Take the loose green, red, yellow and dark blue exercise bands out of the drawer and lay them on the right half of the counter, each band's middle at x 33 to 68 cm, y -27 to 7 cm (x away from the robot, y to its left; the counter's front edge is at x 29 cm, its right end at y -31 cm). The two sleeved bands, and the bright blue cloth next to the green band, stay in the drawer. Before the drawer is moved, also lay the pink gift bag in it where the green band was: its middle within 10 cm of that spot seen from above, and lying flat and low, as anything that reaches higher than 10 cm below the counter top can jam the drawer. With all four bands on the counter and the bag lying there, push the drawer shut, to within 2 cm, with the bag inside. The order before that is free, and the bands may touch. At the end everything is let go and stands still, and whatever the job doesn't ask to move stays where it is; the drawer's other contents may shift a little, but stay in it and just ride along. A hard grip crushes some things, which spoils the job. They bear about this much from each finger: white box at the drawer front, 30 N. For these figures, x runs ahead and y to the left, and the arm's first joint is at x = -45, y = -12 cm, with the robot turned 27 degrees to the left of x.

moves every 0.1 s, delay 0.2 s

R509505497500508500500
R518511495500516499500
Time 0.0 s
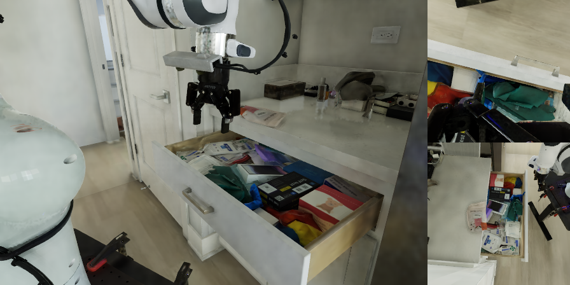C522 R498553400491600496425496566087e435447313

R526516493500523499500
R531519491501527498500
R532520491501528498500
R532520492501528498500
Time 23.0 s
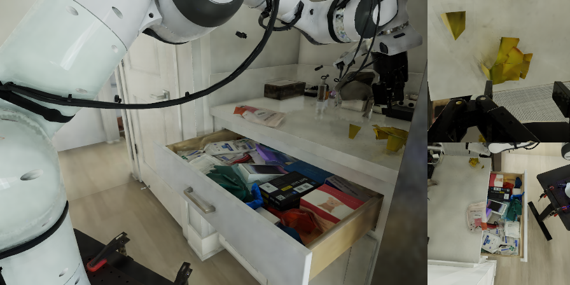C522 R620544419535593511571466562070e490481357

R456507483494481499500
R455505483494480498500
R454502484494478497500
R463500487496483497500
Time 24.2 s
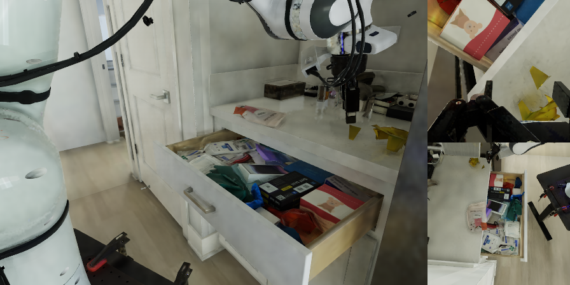C522 R586549409524596517524477594070e469457342

R461507482495475496500
R460513481495474496500
R464522481495474496504
R469528482496475496500
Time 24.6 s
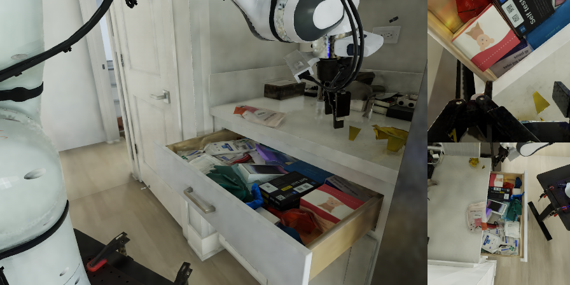C522 R573553405519597518498482598070e463454337

R478524486497480496500
R482527488498481496500
R483529489498481496500
R486525491498483497500
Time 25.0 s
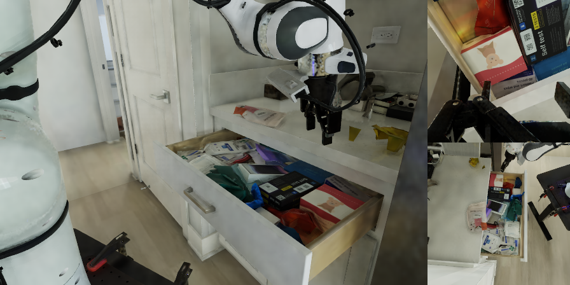C522 R565563400516597517477487596074e460452335

R486528490498482497506
R486530491498481497506
R489527492498483497505
R490530492498482497500
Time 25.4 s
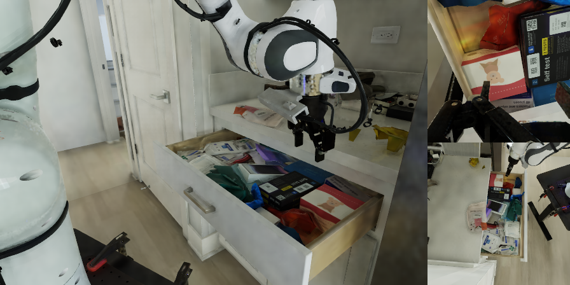C522 R559572398513598517461490592081e461452335

R491531493498482497500
R493530494498483497500
R498521496499488496500
R500517498499490496507
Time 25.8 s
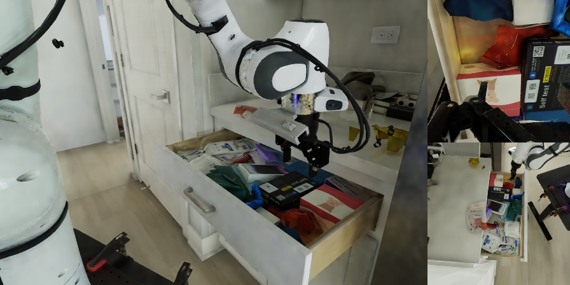C522 R553582394510598516445492583081e462453336

R501514499500491497507
R501513499500491497505
R503512499500492497500
R504510499500494497500
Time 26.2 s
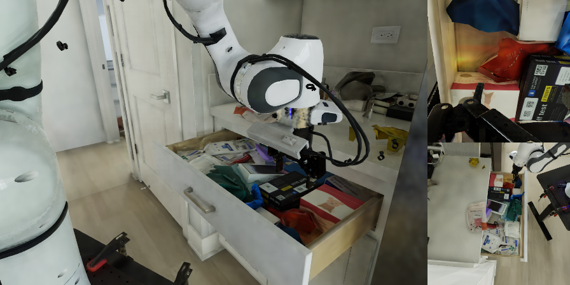C522 R550587393509598515437494578087e463453337

R504509500500495497500
R505508501500495497500
R505508501500495497500
R505508501500495497500
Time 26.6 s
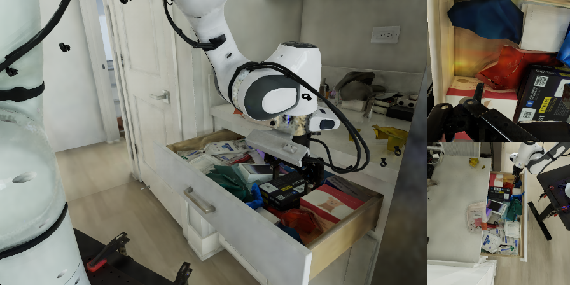C522 R549590392508599514433495574087e464454338

R506505502501497497500
R507503502501498497500
R508500503501499497500
R509499503501499497500
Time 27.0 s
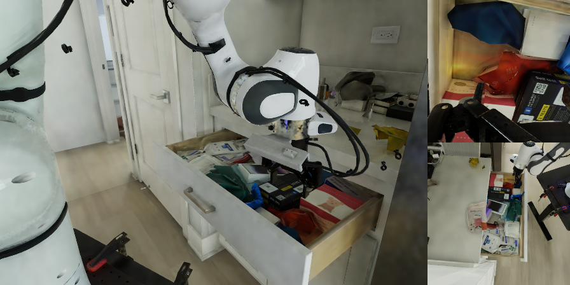C522 R548592391507599514430495571087e465454338

R509499503501499497500
R509499503501499497500
R508499503
R506500502
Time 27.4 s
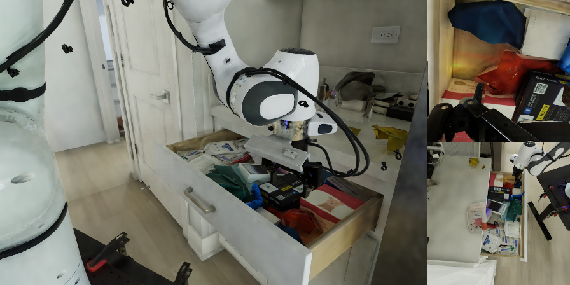C522 R549592391509599515430496571087e465454338

R504500502
R503500502
R502500501
R502500501
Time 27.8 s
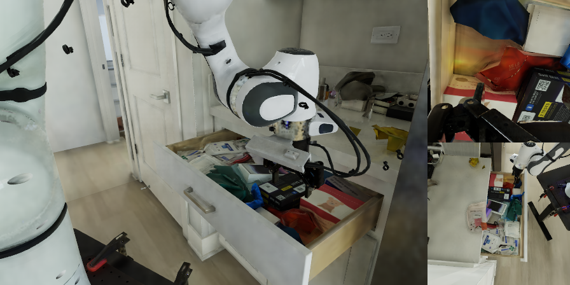C522 R550592392510598515429496571087e465455338

hold
hold
hold
hold
